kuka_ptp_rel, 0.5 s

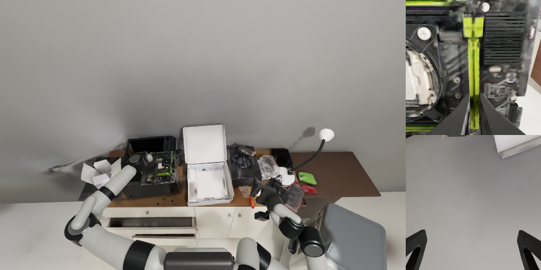R joints 37 66 126 -141 15 -50 -74, 283 -253 436, 93 2 -37, 10 94 31, 89. L joints -77 67 -62 -106 8 33 -82, 436 265 239, -1 -9 -100, -100 -9 2, 9. Camera -73 -32 1127, 66 4 -75, 2 -100 -3

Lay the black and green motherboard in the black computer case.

R: GRIP(89.2)
L: PTP_REL {A1 4.09, A2 5.24, A3 3.60, A4 9.70, A5 -1.38, A6 -14.82, A7 -1.74}
L: GRIP(0.0)
